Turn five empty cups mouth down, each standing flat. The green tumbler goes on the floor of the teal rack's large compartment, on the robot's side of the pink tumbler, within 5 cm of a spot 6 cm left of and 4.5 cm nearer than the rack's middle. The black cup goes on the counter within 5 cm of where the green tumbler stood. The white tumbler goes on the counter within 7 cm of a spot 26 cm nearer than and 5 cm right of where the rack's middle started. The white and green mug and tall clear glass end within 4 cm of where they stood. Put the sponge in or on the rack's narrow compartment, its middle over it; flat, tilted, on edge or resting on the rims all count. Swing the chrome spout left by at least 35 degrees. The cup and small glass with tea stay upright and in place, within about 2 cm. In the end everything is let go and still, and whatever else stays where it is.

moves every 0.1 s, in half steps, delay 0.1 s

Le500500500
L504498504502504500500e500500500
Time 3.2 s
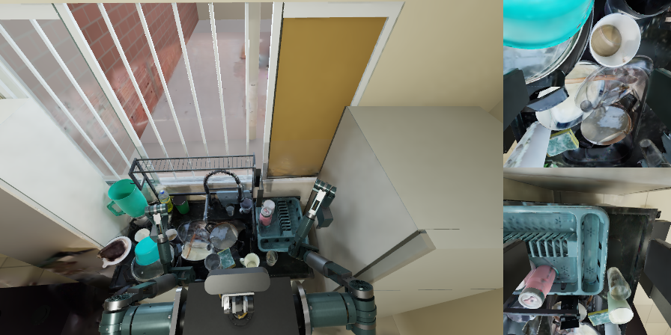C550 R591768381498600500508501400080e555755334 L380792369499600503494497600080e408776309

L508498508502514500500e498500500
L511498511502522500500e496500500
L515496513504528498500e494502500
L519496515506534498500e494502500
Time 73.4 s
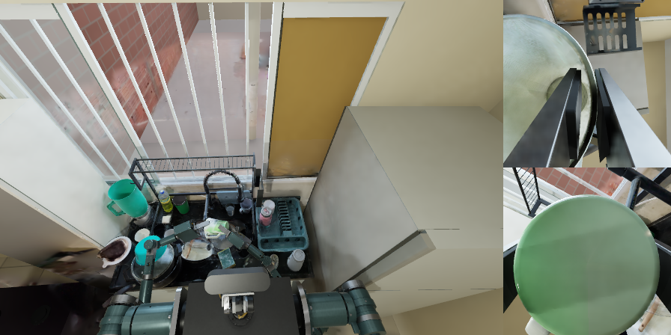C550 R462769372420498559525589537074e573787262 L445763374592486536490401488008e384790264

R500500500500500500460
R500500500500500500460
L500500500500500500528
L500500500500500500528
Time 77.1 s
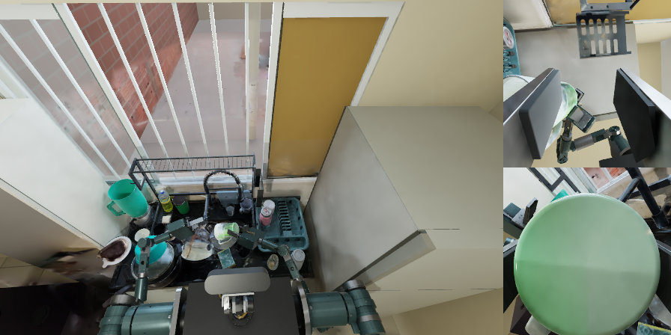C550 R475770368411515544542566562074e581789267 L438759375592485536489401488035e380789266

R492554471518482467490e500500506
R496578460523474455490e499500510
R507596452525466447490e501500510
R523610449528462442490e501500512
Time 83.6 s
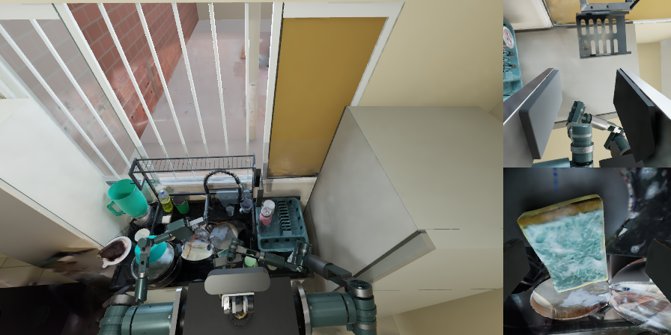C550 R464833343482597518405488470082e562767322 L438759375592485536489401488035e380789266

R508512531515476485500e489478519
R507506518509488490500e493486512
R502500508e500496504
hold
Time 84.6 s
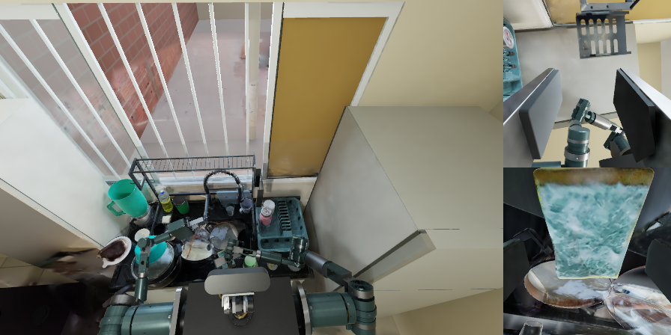C550 R465837349488596526411501455082e559763326 L438759375592485536489401488035e380789266

R496526504
R498526502
R500524500
R500522500
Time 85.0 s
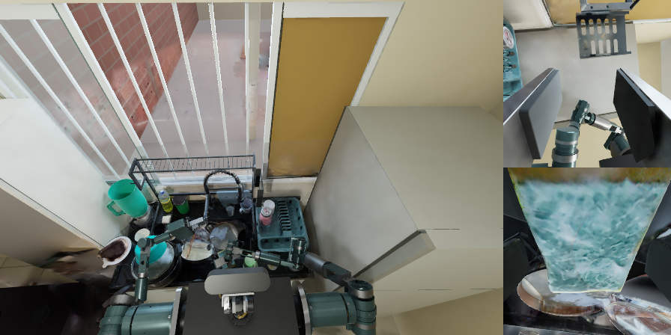C550 R464843350488596526410501455082e557763324 L438759375592485536489401488035e380789266

R500520500
R502518498
R500514498
R500510500
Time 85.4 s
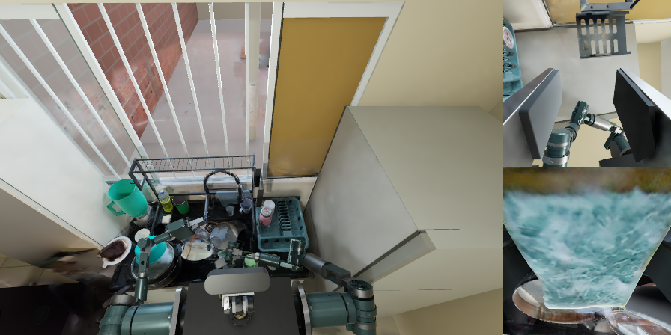C550 R464847350488596526410501455082e557764323 L438759375592485536489401488035e380789266

R500508500e501510488
R500504500500500500494e503510490
R500500498500500500494
R500500500500500500488
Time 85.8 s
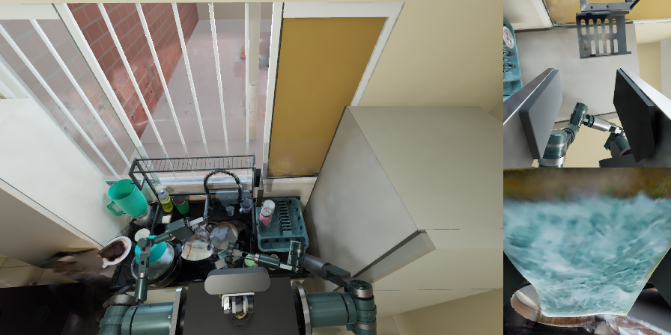C550 R464848350488596526411501455078e557765321 L438759375592485536489401488035e380789266

R500500500500500500488
R500500500500500500488
R500500500500500500488
R500500500500500500494
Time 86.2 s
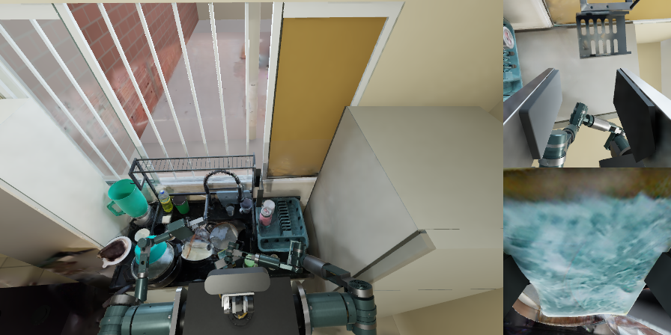C550 R464848350488596526411501455071e557765321 L438759375592485536489401488035e380789266

R500500500500500500494
R500492500500500500494
R500484500500500500504
R500478502
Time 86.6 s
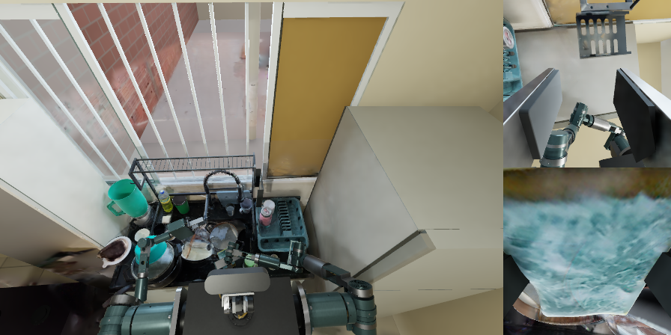C550 R464847349488596526411501455071e557765321 L438759375592485536489401488035e380789266

R500474502
R500472500
R500478500
R500490502
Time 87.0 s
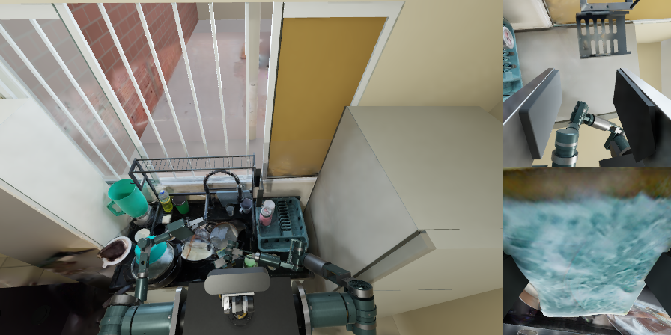C550 R464842350488596526411501454071e557765323 L438759375592485536489401488035e380789266

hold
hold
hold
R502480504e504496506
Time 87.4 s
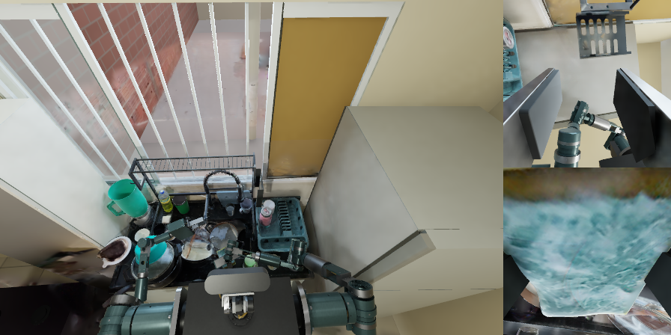C550 R464841350488596526411501454071e558764324 L438759375592485536489401488035e380789266

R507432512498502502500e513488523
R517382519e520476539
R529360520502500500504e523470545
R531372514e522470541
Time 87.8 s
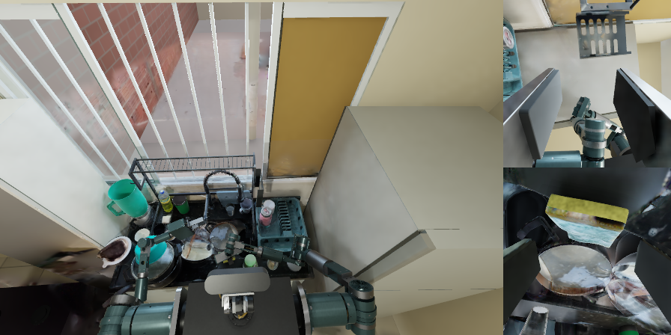C550 R467823352488596525411501455066e560761328 L438759375592485536489401488035e380789266

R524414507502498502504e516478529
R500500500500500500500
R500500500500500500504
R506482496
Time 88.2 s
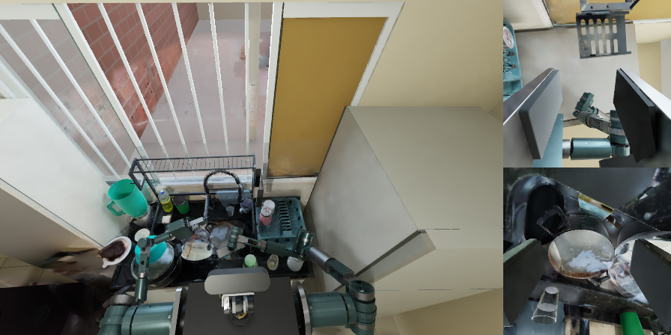C550 R471810353488596525411501455059e563758333 L438759375592485536489401488035e380789266

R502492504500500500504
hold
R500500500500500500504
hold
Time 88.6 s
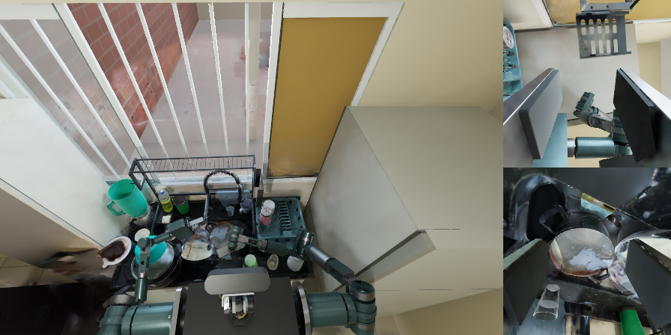C550 R471809353488596526411501455052e563757334 L438759375592485536489401488035e380789266

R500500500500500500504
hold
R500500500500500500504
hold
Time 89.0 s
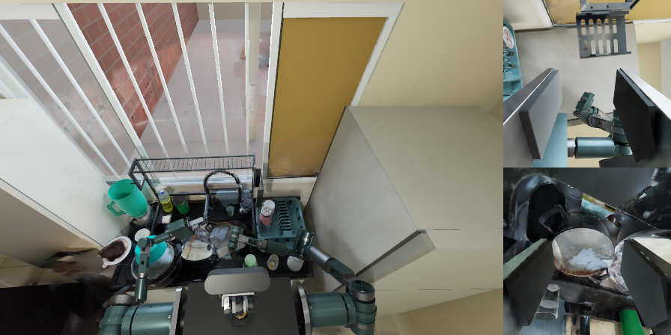C550 R471809353488596526411501455045e563757334 L438759375592485536489401488035e380789266

R500500500500500500504
hold
R500500500500500500504
hold
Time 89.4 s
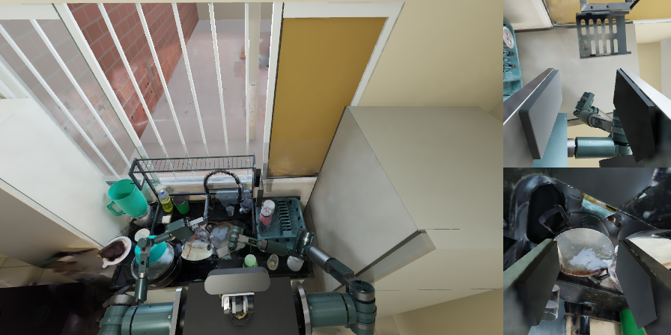C550 R471809353488596526411501455038e563757334 L438759375592485536489401488035e380789266

R500500500500500500504
hold
R500500500500500500504
hold
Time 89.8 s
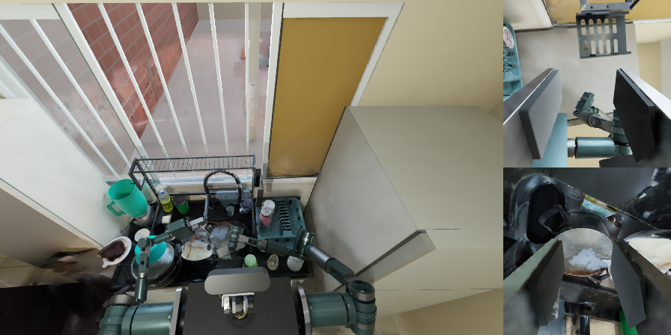C550 R471809353488596526411501455031e563757334 L438759375592485536489401488035e380789266

R500500500500500500504
hold
R500500500500500500504
hold
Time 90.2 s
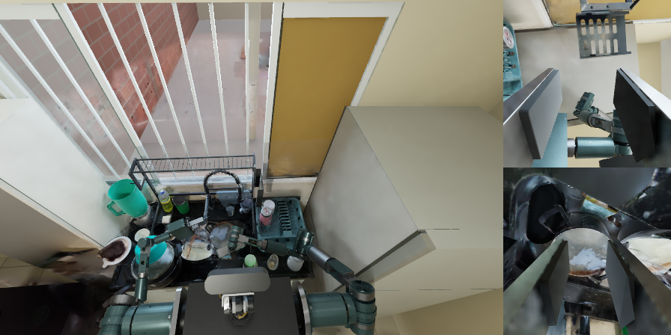C550 R471809353488596526411501455024e563757334 L438759375592485536489401488035e380789266

R500500500500500500504
hold
R500500500500500500504
hold
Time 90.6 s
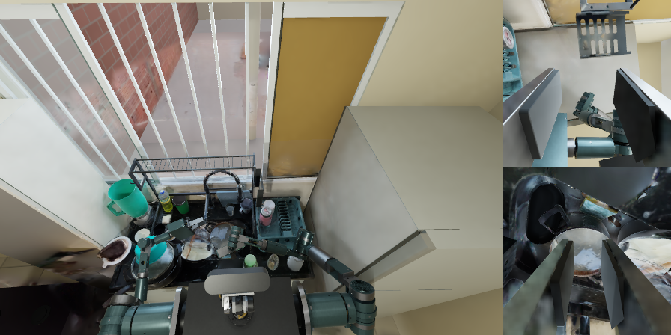C550 R471809353488596526411501455017e563757334 L438759375592485536489401488035e380789266

R500500500500500500504
hold
R500500500500500500504
hold
